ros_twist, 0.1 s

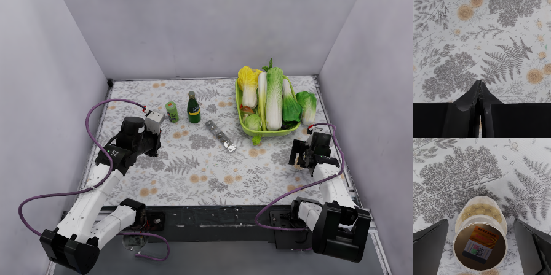R 232 -360 50, 60 -14 -79, -23 -97 0, 75. L 238 212 194, 69 -31 -66, -42 -91 0, 0. Camera -197 11 943, 52 3 -85, 0 -100 -3

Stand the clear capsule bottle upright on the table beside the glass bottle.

right_twist: {linear: {x: 0.002, y: 0.001, z: 0.006}, angular: {x: 0.00, y: 0.00, z: 0.00}}
right_gripper: {position: 0.076}
left_twist: {linear: {x: 0.000, y: 0.000, z: 0.000}, angular: {x: 0.00, y: 0.00, z: 0.00}}
left_gripper: {position: 0.000}
